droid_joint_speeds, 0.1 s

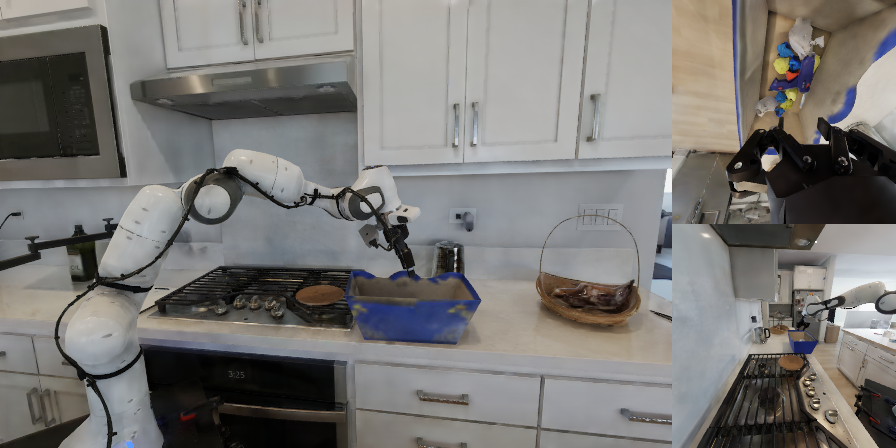R joints -8 28 0 -80 -4 129 23, 777 -117 200, 32 -9 -94, 48 87 9, 59. Camera 51 -812 519, 54 82 -17, 83 -55 -3

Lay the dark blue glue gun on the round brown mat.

[0.00, 0.05, 0.02, 0.09, 0.04, -0.13, -0.02, 0.32]
